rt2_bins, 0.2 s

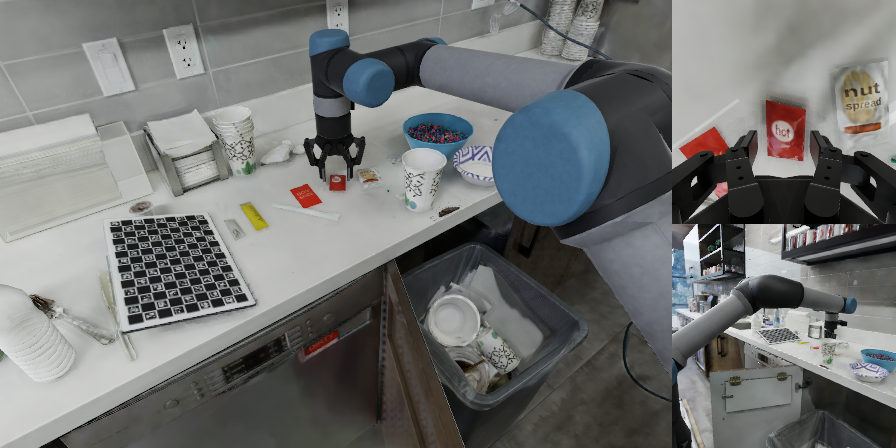R 844 130 33, 0 0 -100, -55 -83 0, 48. Camera 179 514 524, 67 -38 -64, -52 -85 -5

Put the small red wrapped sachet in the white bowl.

0 128 128 126 128 128 128 111
